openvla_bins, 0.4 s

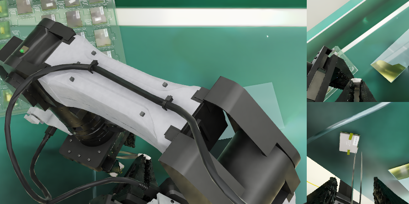R -47 76 815, 30 49 82, 46 -82 33, 41. L -15 83 745, 21 -79 57, 79 48 39, 9. Camera 854, 4 -33 -94

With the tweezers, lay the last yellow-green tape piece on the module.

118 109 109 132 131 142 113 128 128 129 127 127 129 0
